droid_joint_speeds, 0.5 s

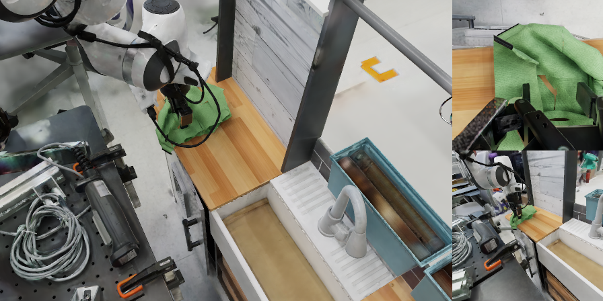R joints 23 55 4 -107 -15 162 38, 514 283 136, 0 -1 -100, -3 100 -1, 54. Camera 347 -367 985, 23 50 -84, 91 -42 0

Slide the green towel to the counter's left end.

[-0.12, -0.40, 0.12, -0.06, 0.06, -0.34, -0.10, 0.00]
